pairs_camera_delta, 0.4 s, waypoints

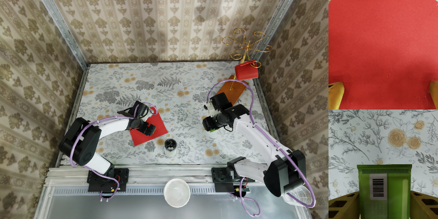R 237 69 900, -10 22 97, 92 -34 17, 48. L -113 90 1015, 22 19 96, 84 46 -28, 93. Camera 933, -2 -50 -87

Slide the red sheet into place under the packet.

R: position x=+0 y=+0 z=+0 grip=-3 | L: position x=+67 y=-4 z=+22 rotation rx=-1.9 ry=+5.1 rz=+10.9
